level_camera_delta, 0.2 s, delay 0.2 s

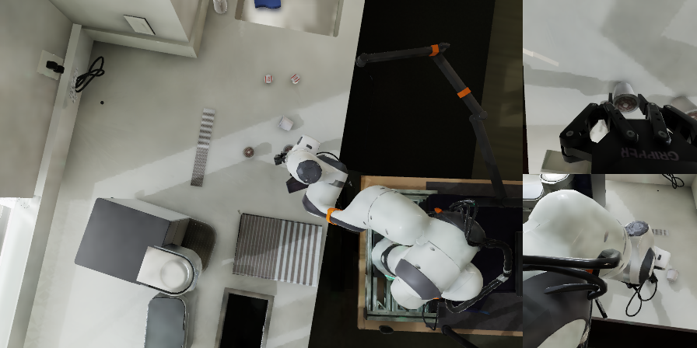R 105 1384 189, -8 95 29, -96 0 -27, 50. Camera 1429, 0 100 8, 100 0 0

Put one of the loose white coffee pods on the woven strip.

R421431498499487500459
